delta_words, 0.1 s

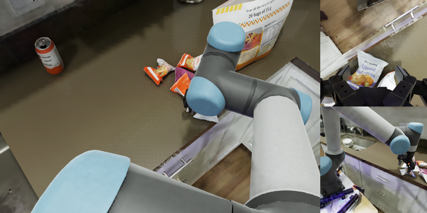R 134 696 415, 0 100 -1, -99 0 -13, 85. Camera 746, 0 85 52, 100 1 0

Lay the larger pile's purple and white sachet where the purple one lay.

R left 1 down 15 near 1 tipaway 0 close 1
